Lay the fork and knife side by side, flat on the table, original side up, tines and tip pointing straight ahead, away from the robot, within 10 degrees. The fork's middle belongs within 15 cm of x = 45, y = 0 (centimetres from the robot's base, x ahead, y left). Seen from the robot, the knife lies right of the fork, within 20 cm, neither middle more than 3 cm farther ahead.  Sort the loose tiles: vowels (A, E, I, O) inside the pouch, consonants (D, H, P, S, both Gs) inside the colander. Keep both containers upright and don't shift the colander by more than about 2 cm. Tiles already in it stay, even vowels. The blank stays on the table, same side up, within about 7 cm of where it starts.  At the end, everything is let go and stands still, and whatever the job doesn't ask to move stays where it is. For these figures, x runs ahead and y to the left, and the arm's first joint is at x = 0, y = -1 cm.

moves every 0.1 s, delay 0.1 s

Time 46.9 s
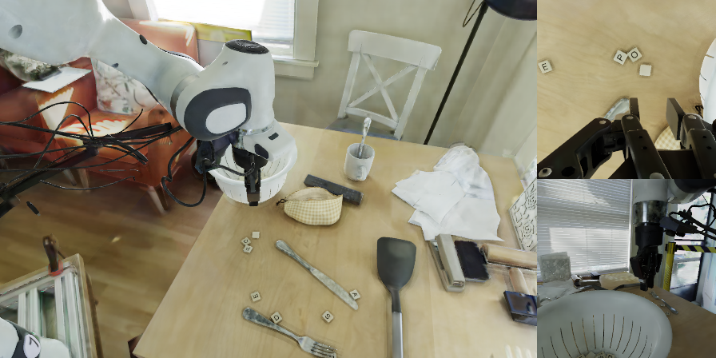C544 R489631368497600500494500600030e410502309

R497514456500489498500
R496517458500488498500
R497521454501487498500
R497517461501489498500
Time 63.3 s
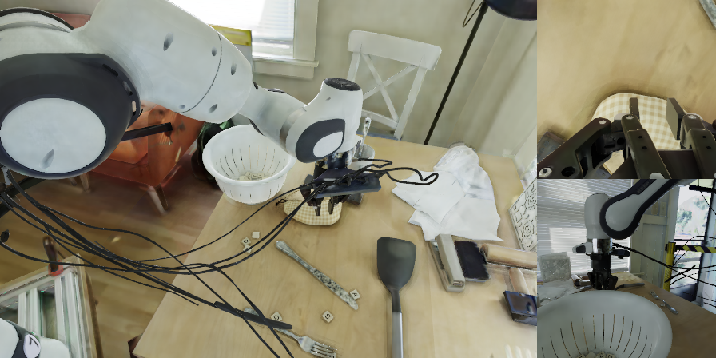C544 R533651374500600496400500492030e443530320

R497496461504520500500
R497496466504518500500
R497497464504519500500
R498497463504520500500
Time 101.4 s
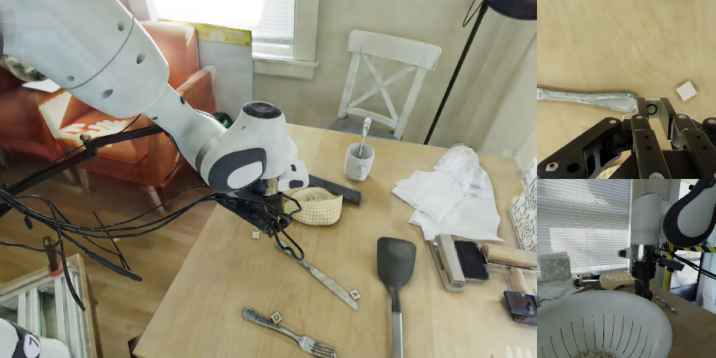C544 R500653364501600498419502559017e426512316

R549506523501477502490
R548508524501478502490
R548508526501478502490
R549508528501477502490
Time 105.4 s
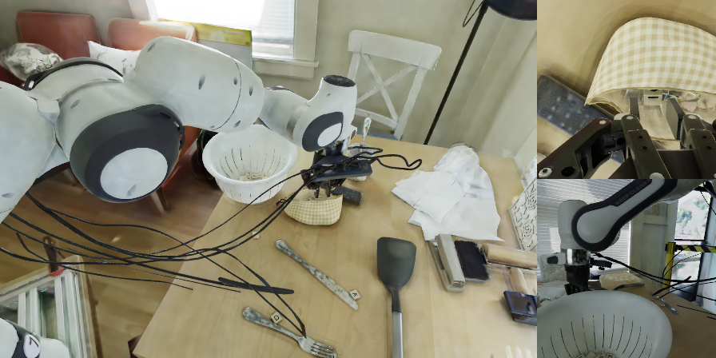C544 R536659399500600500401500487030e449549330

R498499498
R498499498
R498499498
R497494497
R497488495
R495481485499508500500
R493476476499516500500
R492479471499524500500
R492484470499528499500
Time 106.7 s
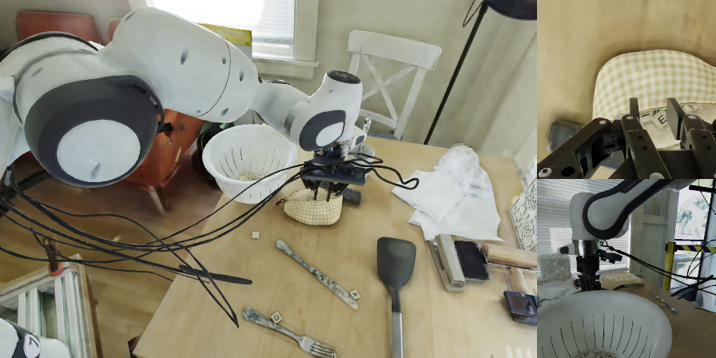C544 R533653390497600500402498520030e446539326

R494496478499531497500
R494496478499530497500
R494496479499530497500
R494496478499531498500
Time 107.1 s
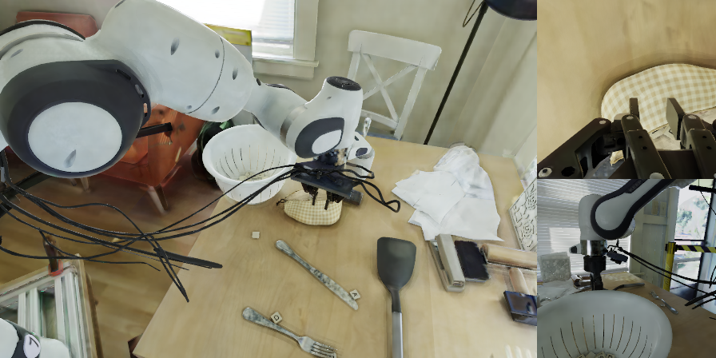C544 R532653384497600500412498547030e444535325

R494496478499531498500
R494496478499531497500
R494496479499531497500
R493496479499531497500
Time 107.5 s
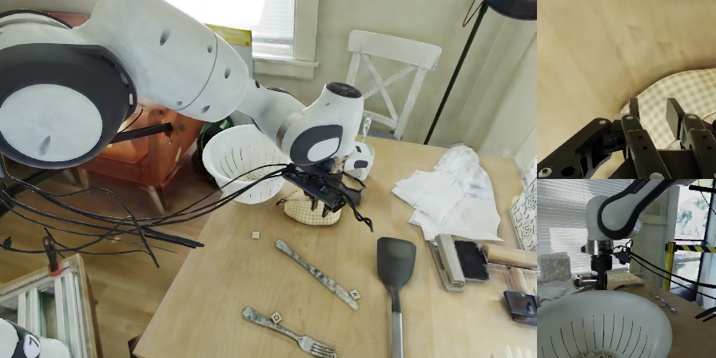C544 R531653378497600500428498570030e442531324

R493496479499531497500
R494496479499531498500
R494496479499531498500
R494496479499531498500
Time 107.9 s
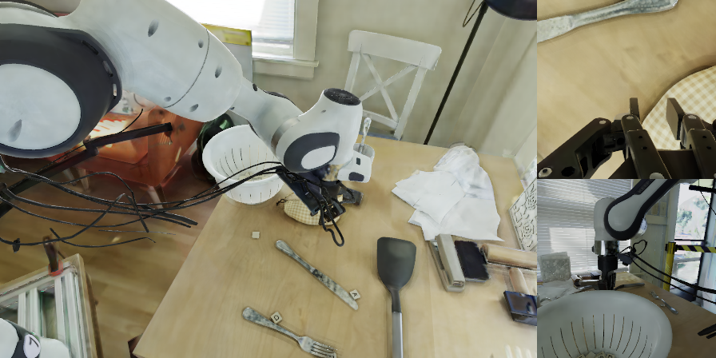C544 R529654372497600500451498587030e440528323

R494496479499531497500
R494496479499532497500
R493496479499532497500
R492496480499531498500
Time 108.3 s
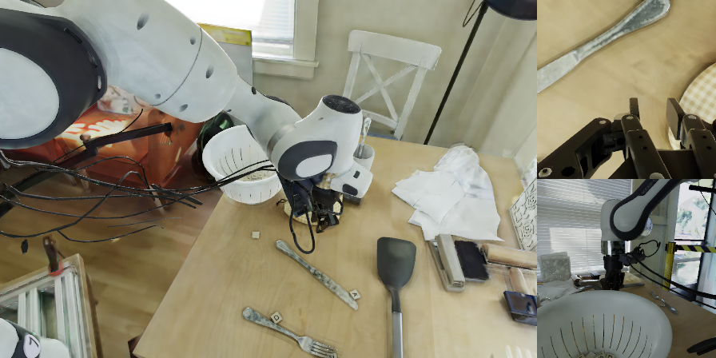C544 R528654367497600500478499598030e438526323

R492496480499531498500
R492496480499531498500
R493496480499531498500
R493496480499531498500
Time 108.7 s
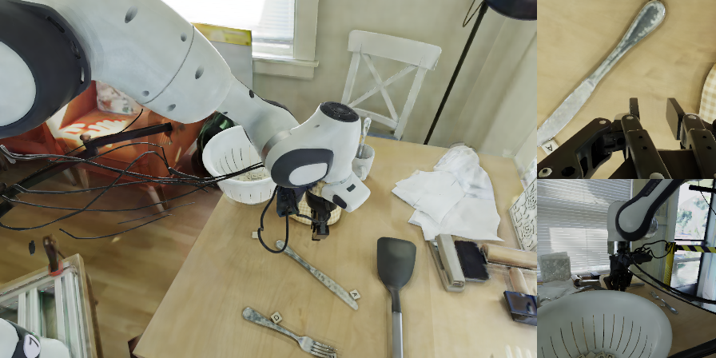C544 R525654360497600501511500599030e436523322

R492496480499531497500
R492497480499531497500
R491497481499530498500
R492497483499528498500
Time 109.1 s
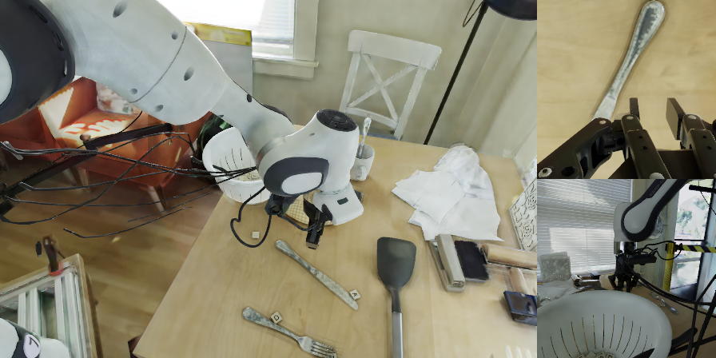C544 R524654355497600501535500594030e434521322

R494497486499523498500
R495497489499520498500
R495497490499518498500
R496497491500518497500
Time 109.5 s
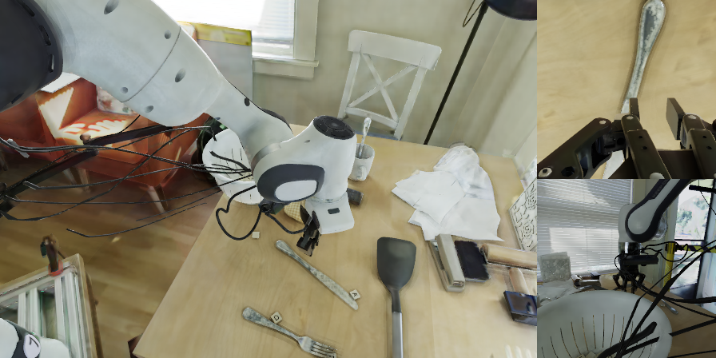C544 R522655351497600500554501584030e432520322

R497497493500514497500
R497497493500513498500
R496497492499514498500
R498496494499511498500
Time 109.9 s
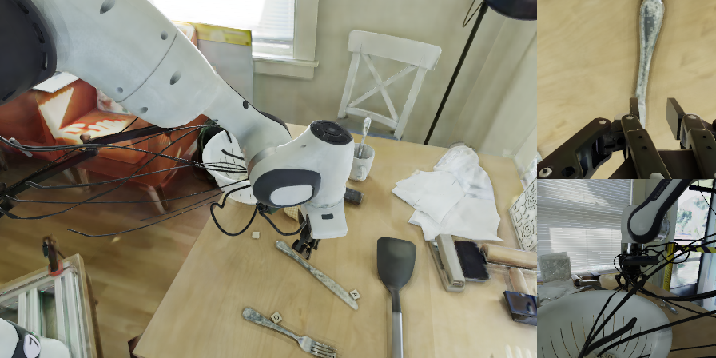C544 R521655349497600501565501576030e432519322

R498496496499508498500
R499495499500506498500
R500495499500505498500
R500495499500504497500
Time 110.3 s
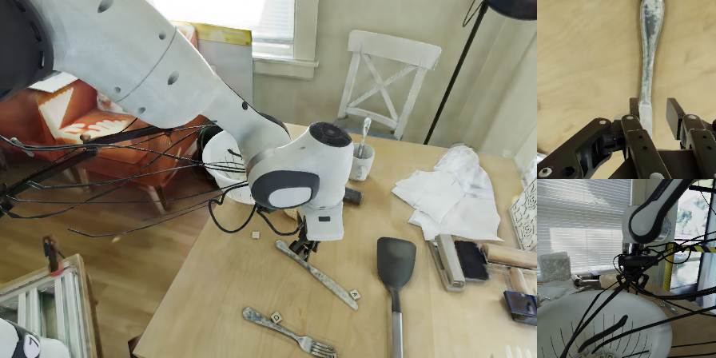C544 R520656348497600501568501573030e431519322

R500495499499503497500
R499496499499502498500
R499497499
hold
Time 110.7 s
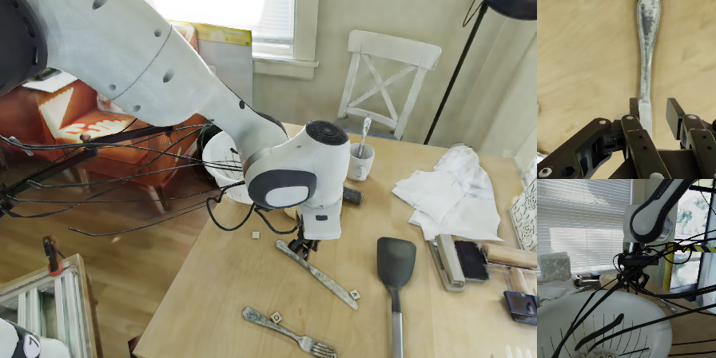C544 R520654348499600501570500571030e430518322

R501500498
R501501498
hold
hold
hold
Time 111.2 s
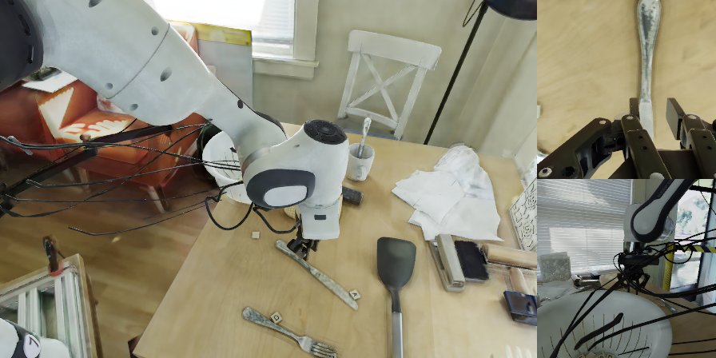C544 R520654348499600501571500571030e430518322

hold
hold
hold
R501512500
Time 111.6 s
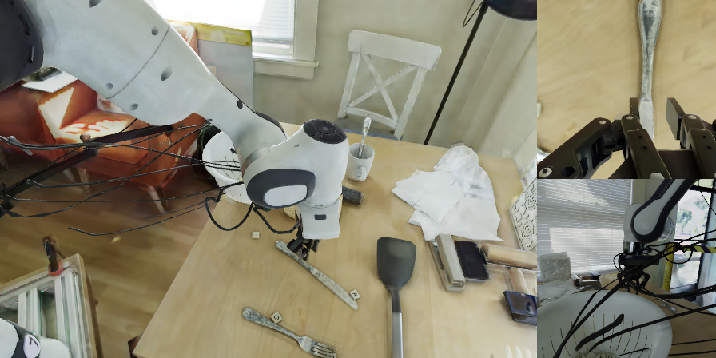C544 R520654348500600500570500571030e430518322

R501522500
R501529501
R502532502
R502530503
R503524504
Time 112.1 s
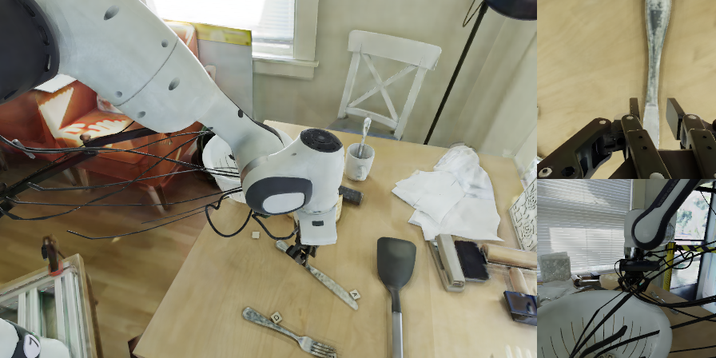C544 R519661347500600498570502572030e432521324

R504520505503500501500
R505517506503500501500
R506516507504500501500
R506516507503500501500
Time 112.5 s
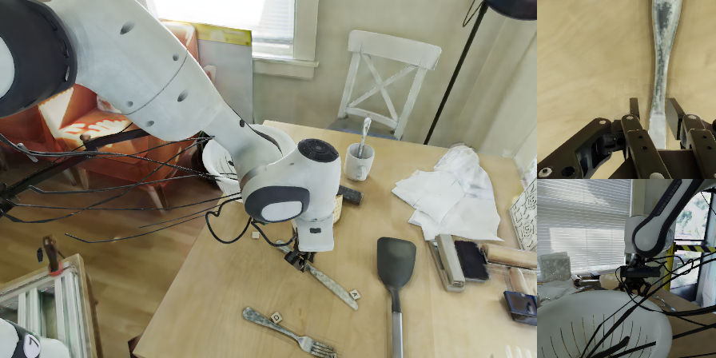C544 R519665346500600497570502571030e433523325

R506515507503500501500
R506515507503499501500
R506512507503499501500
R506510507503499501500
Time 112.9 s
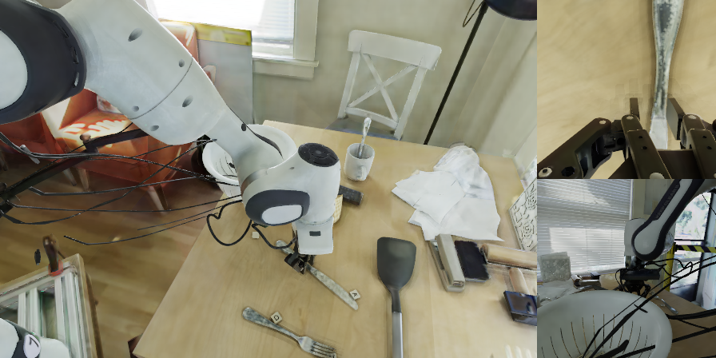C544 R519667346500600497570502571030e434524325

R506508506504499501500
R505507507504499501500
R505507506504499501500
R505507506503499501500
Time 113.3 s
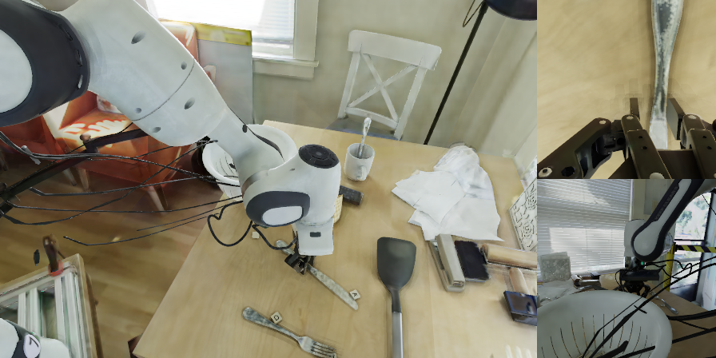C544 R519667346500600498571502571030e435525326

R505506505
R504505503
R502503502
hold
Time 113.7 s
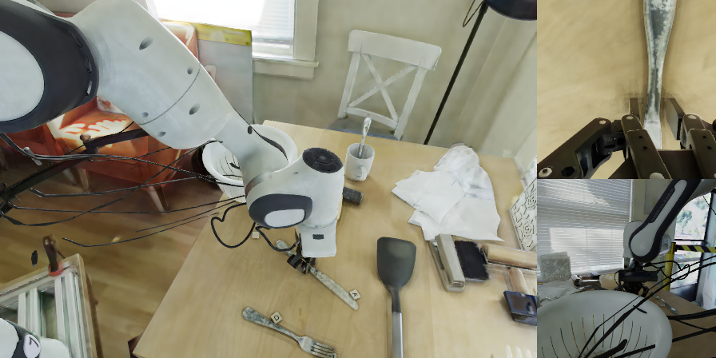C544 R521669348499600500570500571030e436526326

hold
R498498500
R498498500
R498499500
R498499500
R498499500
R498499499
R498499499
R498499499
R498498499
R498498499
R498498500
R498498500
R499498500
R499498500
R499498500
R499498500
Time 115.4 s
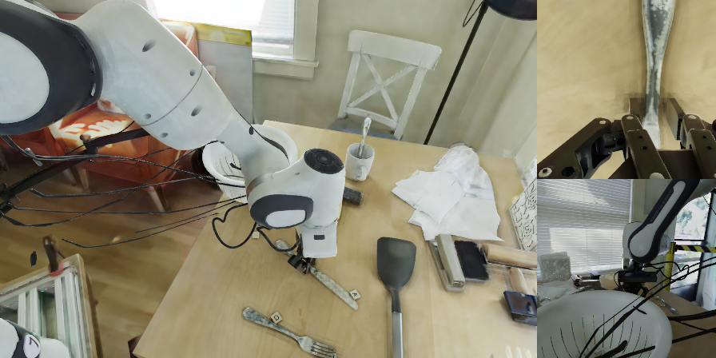C544 R521669348499600500570501572030e436526326

hold
R499499499500500499470
R499500499500500499470
R499501499500500499474
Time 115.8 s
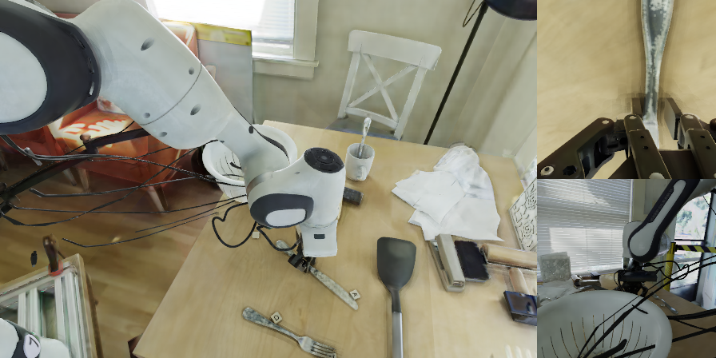C544 R520669348499600500570501572022e436526326

R500501499500500499484
R501501499500500499485
R501501499500500499485
R501501499500500499485
hold
